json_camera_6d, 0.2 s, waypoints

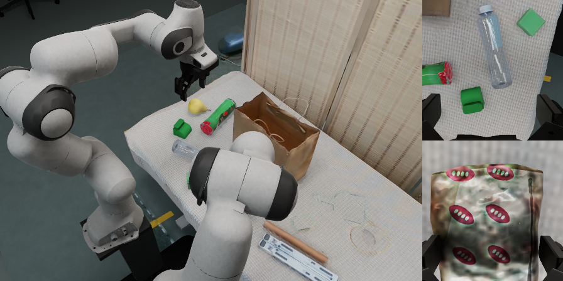R 110 222 1307, 0 64 77, -74 52 -43, 85. L -63 -170 1175, 1 64 77, -67 57 -47, 85. Camera 1170, 0 -64 -77
{"right": {"position": [0.110, 0.222, 1.307], "rotation": [0.674, 0.564, -0.477, -0.739, 0.518, -0.432], "gripper": 0.085}, "left": {"position": [-0.063, -0.170, 1.175], "rotation": [0.743, 0.510, -0.434, -0.670, 0.571, -0.475], "gripper": 0.085}}

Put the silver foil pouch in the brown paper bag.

{"right": {"position": [0.110, 0.223, 1.293], "rotation": [0.678, 0.562, -0.474, -0.735, 0.518, -0.437], "gripper": 0.085}, "left": {"position": [-0.063, -0.170, 1.174], "rotation": [0.742, 0.510, -0.434, -0.670, 0.570, -0.476], "gripper": 0.085}}
